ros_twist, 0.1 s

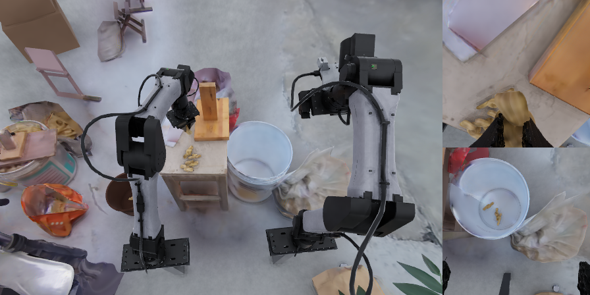R 277 -275 312, 46 -1 -89, 0 -100 1, 94. L 411 114 104, 4 -1 -100, 44 -90 2, 15. Camera -141 19 834, 53 -3 -85, -10 -100 -2

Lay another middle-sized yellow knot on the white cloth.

right_twist: {linear: {x: 0.000, y: 0.000, z: 0.000}, angular: {x: 0.00, y: 0.00, z: 0.00}}
right_gripper: {position: 0.094}
left_twist: {linear: {x: 0.065, y: 0.024, z: -0.002}, angular: {x: 0.00, y: -0.03, z: 0.85}}
left_gripper: {position: 0.014}
